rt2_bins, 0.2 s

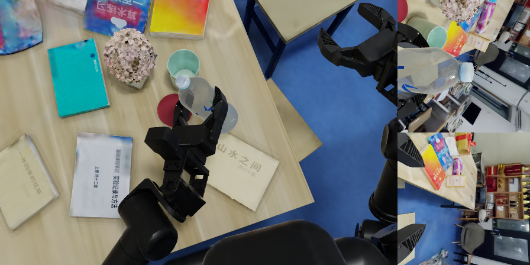R 479 -342 267, 94 24 -25, 25 -97 1, 94. L 431 -46 184, 85 -48 -22, -33 -81 49, 63. Camera 162 54 1017, 22 -7 -97, -31 -95 0

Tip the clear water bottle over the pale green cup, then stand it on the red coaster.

0 128 128 128 128 128 128 0 130 139 125 151 112 131 148
